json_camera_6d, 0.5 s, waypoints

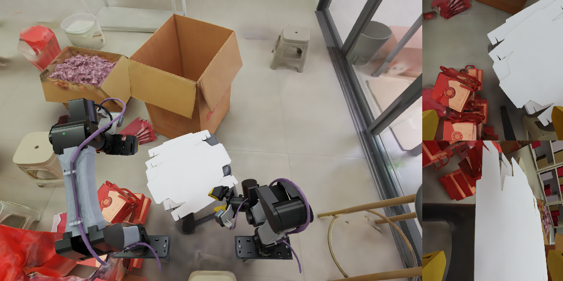R 11 256 917, -89 5 45, -28 -84 -47, 80. L -308 15 738, 4 10 99, 100 6 -5, 92. Camera 1435, -1 -54 -84
{"right": {"position": [0.011, 0.256, 0.917], "rotation": [-0.349, 0.547, -0.761, -0.283, -0.836, -0.471], "gripper": 0.080}, "left": {"position": [-0.308, 0.015, 0.738], "rotation": [0.060, -0.993, 0.101, 0.997, 0.055, -0.049], "gripper": 0.092}}

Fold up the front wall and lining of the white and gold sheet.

{"right": {"position": [-0.033, 0.250, 0.938], "rotation": [-0.355, 0.554, -0.753, -0.270, -0.832, -0.485], "gripper": 0.080}, "left": {"position": [-0.308, 0.015, 0.738], "rotation": [0.060, -0.993, 0.101, 0.997, 0.055, -0.049], "gripper": 0.093}}
